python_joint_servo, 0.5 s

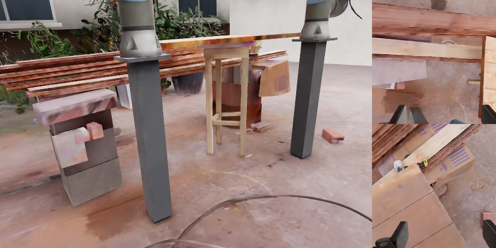R joints -85 -59 -121 -75 83 34, 354 -637 1012, 29 -12 -95, -50 -87 -4, 88. L joints -15 -51 -110 -116 70 66, 265 609 1069, 33 -21 -92, 13 -96 26, 88. Camera -904 840 789, 82 -46 -35, -51 -86 -5
right.servo_j([-1.486, -1.030, -2.105, -1.308, 1.456, 0.593])
right.gripper.move(0.088)
left.servo_j([-0.264, -0.889, -1.923, -2.017, 1.219, 1.156])
left.gripper.move(0.088)

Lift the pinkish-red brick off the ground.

right.servo_j([-1.731, -1.294, -2.247, -1.150, 1.466, 0.938])
left.servo_j([0.368, -1.001, -1.984, -2.308, 1.463, 1.598])
